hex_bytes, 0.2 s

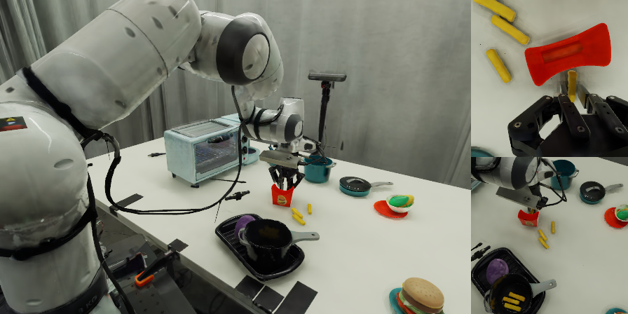R 181 478 854, 0 100 0, -81 0 59, 25. Camera 496, 0 37 93, 100 0 0

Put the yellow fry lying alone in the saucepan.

7EE7F880C800800800B7A
